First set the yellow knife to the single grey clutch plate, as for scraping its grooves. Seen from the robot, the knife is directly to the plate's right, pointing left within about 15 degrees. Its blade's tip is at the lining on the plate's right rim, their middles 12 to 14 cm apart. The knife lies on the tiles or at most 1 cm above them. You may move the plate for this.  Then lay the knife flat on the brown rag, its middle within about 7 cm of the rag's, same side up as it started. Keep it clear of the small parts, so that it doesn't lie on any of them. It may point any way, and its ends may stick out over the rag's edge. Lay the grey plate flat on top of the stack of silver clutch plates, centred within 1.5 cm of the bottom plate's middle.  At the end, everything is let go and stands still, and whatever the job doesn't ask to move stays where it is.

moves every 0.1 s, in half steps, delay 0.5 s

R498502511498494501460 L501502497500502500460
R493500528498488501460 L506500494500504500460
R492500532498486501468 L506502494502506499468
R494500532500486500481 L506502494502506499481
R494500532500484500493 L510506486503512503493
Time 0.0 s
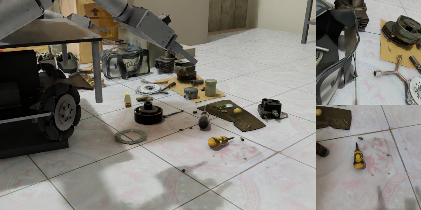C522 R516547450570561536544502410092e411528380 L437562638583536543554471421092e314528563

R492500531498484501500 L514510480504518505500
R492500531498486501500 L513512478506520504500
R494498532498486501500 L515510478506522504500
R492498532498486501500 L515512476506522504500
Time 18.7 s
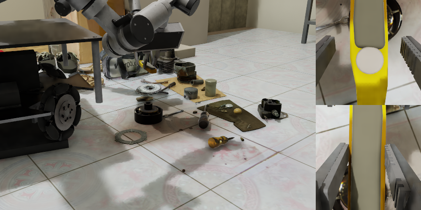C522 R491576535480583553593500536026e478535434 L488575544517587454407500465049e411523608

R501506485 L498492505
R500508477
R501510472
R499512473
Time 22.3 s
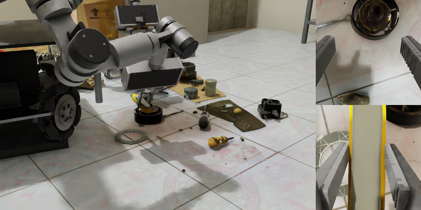C522 R487594490480583552593500536026e463538393 L487568548518587454407500464049e411522610

R498512475
R498510475
R496508478
R497508480
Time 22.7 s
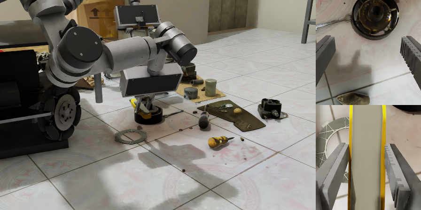C522 R487597485480583552593500536026e460537389 L487568548518587454407500464049e411522610

R498508482
R499504490
R499504492
R500506489
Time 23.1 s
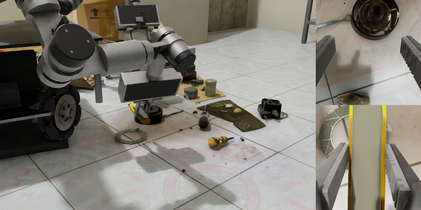C522 R486599480480583552593500536026e458535385 L487568548518587454407500464049e411522610

R498506488
R498504488
R498504488
R499504490
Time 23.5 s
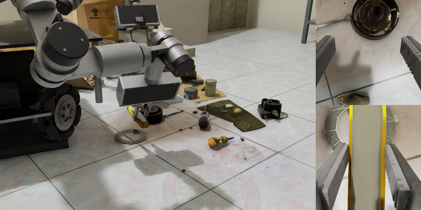C522 R485600476480583552593500536026e457535382 L487568548518587454407500464049e411522610

R499504492
R500502494
R500502494
R500502494
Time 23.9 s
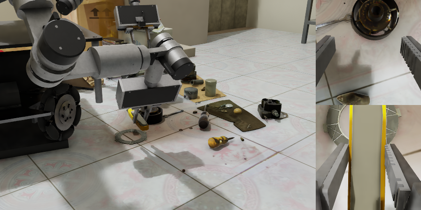C522 R485601474480583552593500536026e456534381 L487568548518587454407500464049e411522610

R500504494500502500490
R500504494
R498502494
R500502494
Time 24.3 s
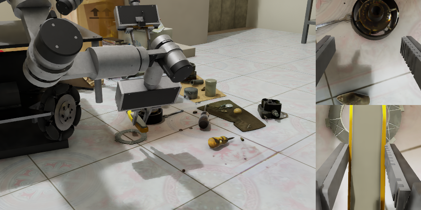C522 R485602472480583552593500536026e455533380 L487568548518587454407500464049e411522610

R499502492
R500502494
R500504494
R500502494
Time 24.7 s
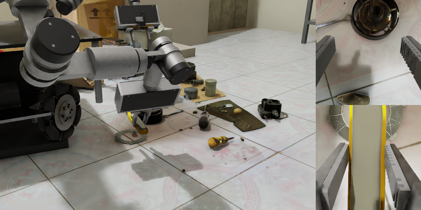C522 R485602471480583552594500535026e454533379 L487568548518587454407500464049e411522610

hold
hold
hold
hold
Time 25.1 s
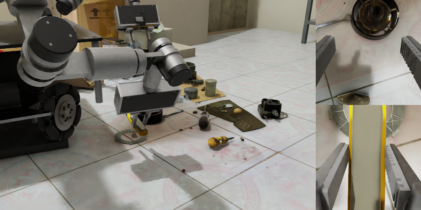C522 R485603470480583552593500536026e454532378 L487568548518587454407500464049e411522610

R501502497
R501504496
R502504495
R502502495
R502502493
R502504493
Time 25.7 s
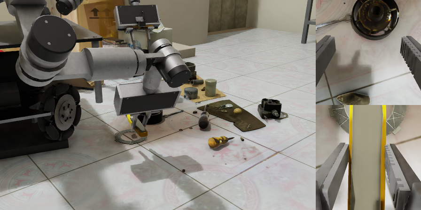C522 R485603469480583552594500535026e453532377 L487568548518587454407500464049e411522610

R502504495
R502504495
R502502495
R502502493
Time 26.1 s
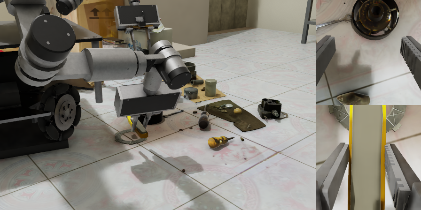C522 R485604468480583552593500535026e453532377 L487568548518587454407500464049e411522610

R502504493
R502504493
R502504495
R502504495
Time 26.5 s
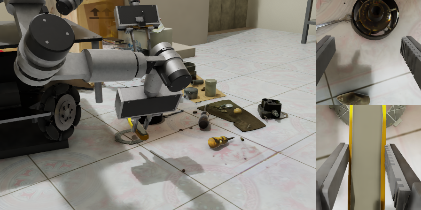C522 R486605467480583552593500536026e453532376 L487568548518587454407500464049e411522610

R502502493
R502502493
R502504495
R502504495
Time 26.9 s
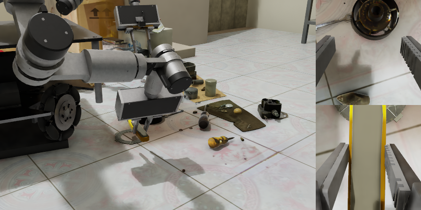C522 R486605465480583552593500536026e453531376 L487568548518587454407500464049e411522610

R502502493
R504502492
R502504495
R502504495
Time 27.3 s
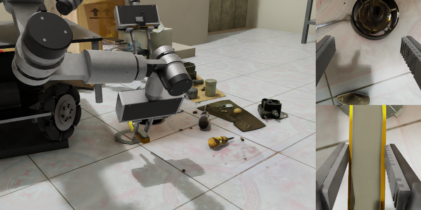C522 R486606464480583552593500536026e453531375 L487568548518587454407500464049e411522610

R502504495
R502502495
R502502493
R502504493
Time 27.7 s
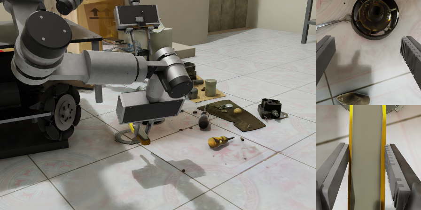C522 R487607463480583552593500536026e453531375 L487568548518587454407500464049e411522610

R502504493
R502502495
R503502497
R502502495
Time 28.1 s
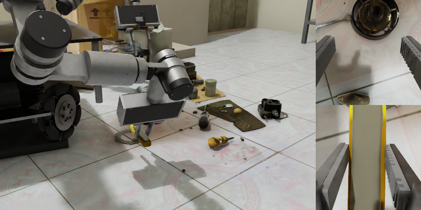C522 R487607462480583552593500536026e453531374 L487568548518587454407500464049e411522610

R502504493
R502504495
R502502495
R502502495
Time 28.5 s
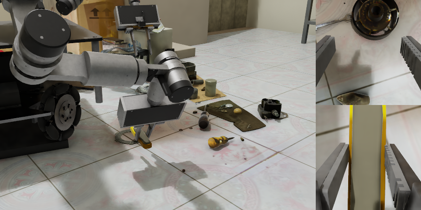C522 R488608460480583552593500536026e453530374 L487568548518587454407500464049e411522610

R502504493
R502504493
R502502495
R502502495
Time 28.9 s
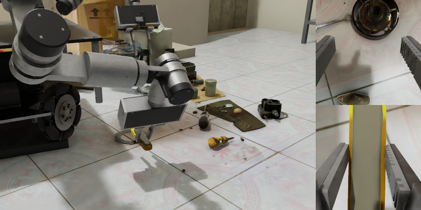C522 R488609459480583552593500536026e452530374 L487568548518587454407500464049e411522610

R502504493
R502504493
R502504495
R502504495
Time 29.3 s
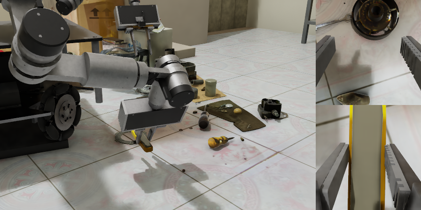C522 R489609458480583552593500536026e452530373 L487568548518587454407500464049e411522610

R504502492
R504502492
R502504495
R501504496
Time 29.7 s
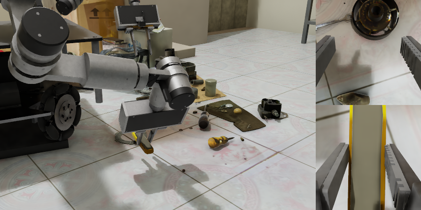C522 R489610456480583552593500536026e452530373 L487568548518587454407500464049e411522610

R502502495
R502502493
R502504493
R502504495
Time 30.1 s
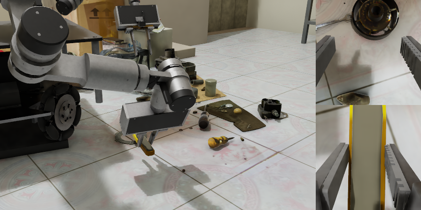C522 R490611455480583552593500536026e452529373 L487568548518587454407500464049e411522610

R502504495
R502502493
R502502493
R502504495
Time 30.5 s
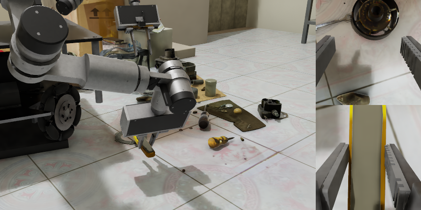C522 R490611454480583552593500536026e452529373 L487568548518587454407500464049e411522610

R502504495
R502502493
R502502493
R502502495
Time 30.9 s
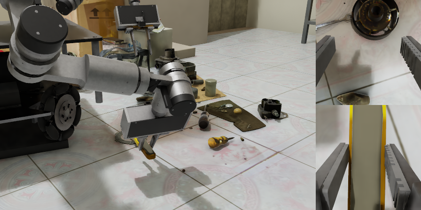C522 R491612453480583552593500536026e452529372 L487568548518587454407500464049e411522610

R502504499
R500506500
R500508500
R500508500
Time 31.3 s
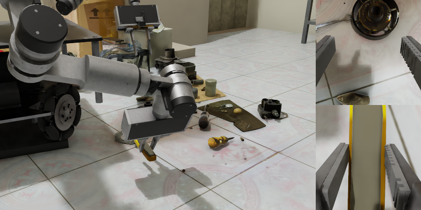C522 R491613452480583552593500536026e452529372 L487568548518587454407500464049e411522610

R500506500
R500506500
R500508500
R500508500
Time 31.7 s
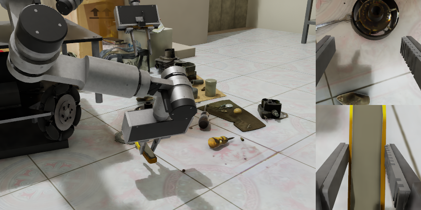C522 R491614450480583552594500535026e452529372 L487568548518587454407500464049e411522610

R500506500
R500506500
R500506500
R500508500
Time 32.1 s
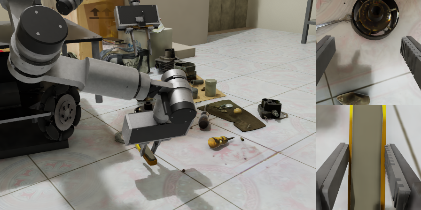C522 R492615450480583552594500535026e452529373 L487568548518587454407500464049e411522610

R500508500
R500506500
R500506500
R500506500
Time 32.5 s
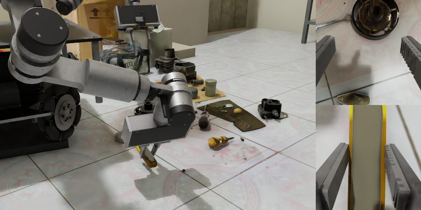C522 R492617450480583552594500535026e452530373 L487568548518587454407500464049e411522610

R500506500
R500506500
R500506500
R500506500
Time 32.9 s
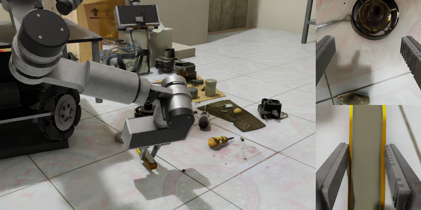C522 R492618450480583552594500535026e452530374 L487568548518587454407500464049e411522610

R500506500
R500500500
R500500500
hold
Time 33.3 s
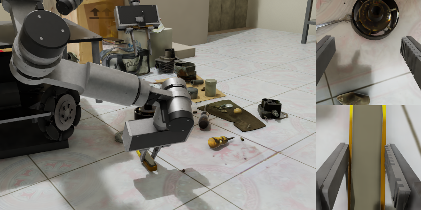C522 R492619450480583552594500535026e452531374 L487568548518587454407500464049e411522610

hold
hold
hold
hold
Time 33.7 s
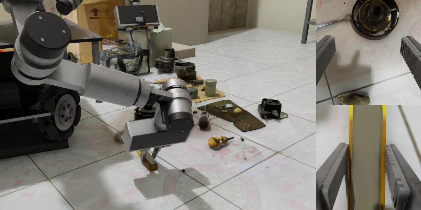C522 R492619451480583553594500535026e453531375 L487568548518587454407500464049e411522610

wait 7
R510454509500504500490
R521408518500510500490
R535398528502510499490
R538404535500510500490
R552416550500516500490
R566428559501520497490
R570434564501520497490
R568434567502518499490
R567440563500518500490
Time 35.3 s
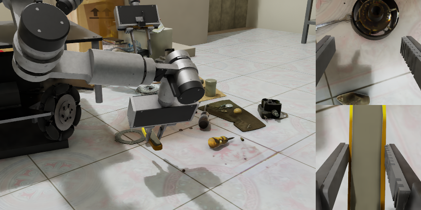C522 R497603456483583554596501528026e455529373 L487568548518587454407500464049e411522610

R568444565500518500490
R547468547502514499490
R527490529502512499490
R519500519500512500490
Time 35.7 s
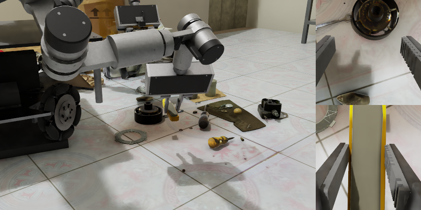C522 R511588468492583555599500514026e464530379 L487568548518587454407500464049e411522610

R520498520500510500490
R520498520500510500490
R518498521500510500490
R517504519502512499490
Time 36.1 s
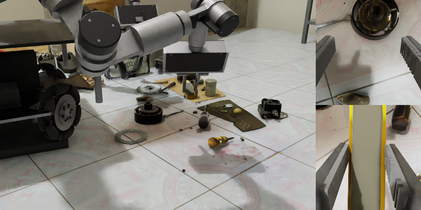C522 R523579479499583556600500501026e473532389 L487568548518587454407500464049e411522610

R517510519502512499490
R517512517500512500490
R517512519500514500490
R517510519500514500490
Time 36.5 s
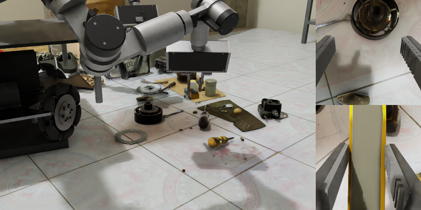C522 R527579482504583556600500493026e474533393 L487568548518587454407500464049e411522610

R517510517501512502490
R517512519502512499490
R517512519502512499490
R517512519500512500490
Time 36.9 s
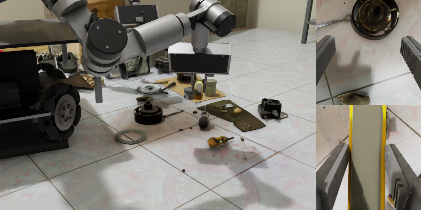C522 R531582486509583555599500484026e474534396 L487568548518587454407500464049e411522610

R517512517500512500490
R516510520500512500490
R517512519501514502490
R517512519500512500490
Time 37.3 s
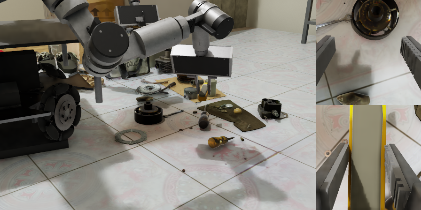C522 R535584490515583554597500474026e474536400 L487568548518587454407500464049e411522610

R517512517500512500490
R517510519502512499490
R517512519502512499490
R517512517500512500490
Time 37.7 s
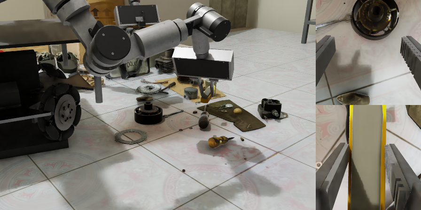C522 R539587493520583552594500465026e473537404 L487568548518587454407500464049e411522610

R517512517500514500490
R517510519500514500490
R516512520500512500490
R517512519502512499490
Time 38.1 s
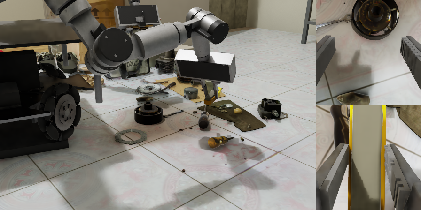C522 R543590497525583550590500456026e473538409 L487568548518587454407500464049e411522610

R517512519503512501490
R517510519501512502490
R517510517500512500490
R517510519500512500490
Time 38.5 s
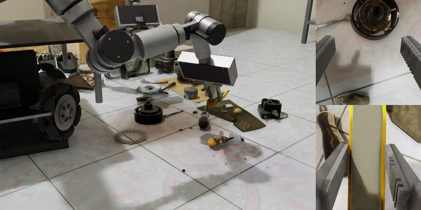C522 R546593500530583547585499447026e473538414 L487568548518587454407500464049e411522610

R517512519500512500490
R518510521502514499490
R517512519500514500490
R517512519500512500490
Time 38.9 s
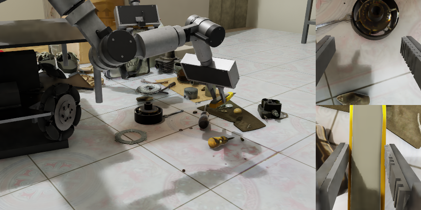C522 R550596504534583544580500439026e473538420 L487568548518587454407500464049e411522610

R515510518502510499490
R514510516500510500490
R514508514500510500490
R512504515502508499490
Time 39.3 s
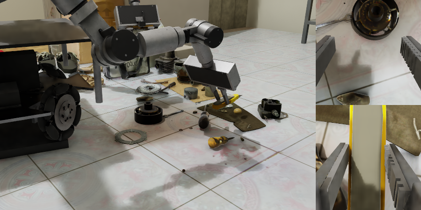C522 R554599507539583541573500432026e474538425 L487568548518587454407500464049e411522610

R510506511500508500490
R510506509500508500490
R508504512500506500490
R508504510500504500490
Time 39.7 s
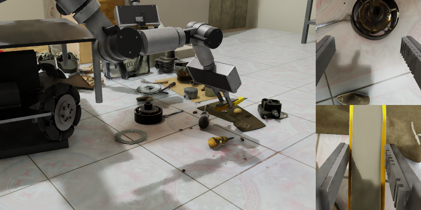C522 R558601510542583537567499426026e475537431 L487568548518587454407500464049e411522610

R507504508501504502490
R507504508503506501490
R505502509
R502502506
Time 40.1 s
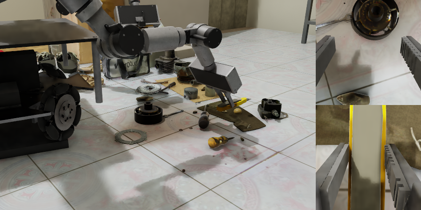C522 R560603512544583534562499422026e475536435 L487568548518587454407500464049e411522610

R503502503500502500490
R504502505500504500490
R505502507
R505502507500504500490
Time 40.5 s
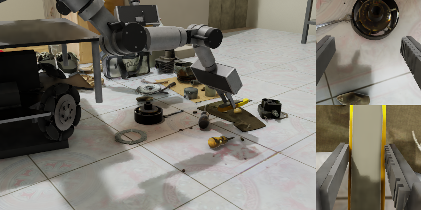C522 R561604514545583533560500420026e476535437 L487568548518587454407500464049e411522610

R504502505
R504502505500504500490
R504502505
R505502507500502500490
